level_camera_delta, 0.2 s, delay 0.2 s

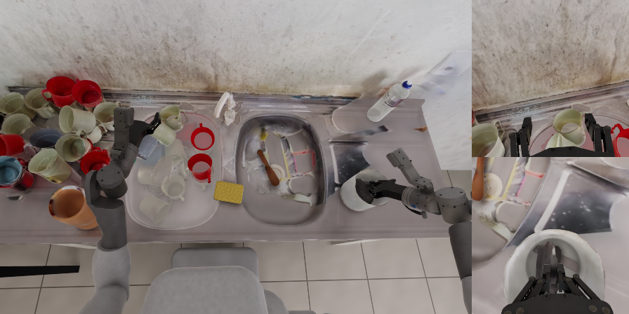R 512 821 245, -24 86 45, 88 0 48, 9. L -228 739 434, 13 26 96, 99 2 -14, 72. Camera 1046, 7 93 37, 100 -8 0

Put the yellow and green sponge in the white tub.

R500502500499500500525
